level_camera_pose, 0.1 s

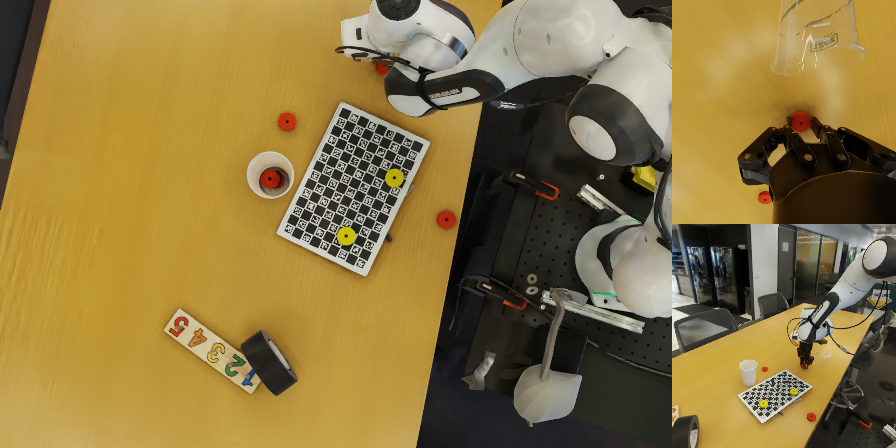R 97 1456 430, 1 100 0, 76 -1 -65, 36. Camera 1473, 0 100 7, 100 0 0
R524864357501600500576499435036

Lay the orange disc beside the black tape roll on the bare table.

R524864358501600500576500435025
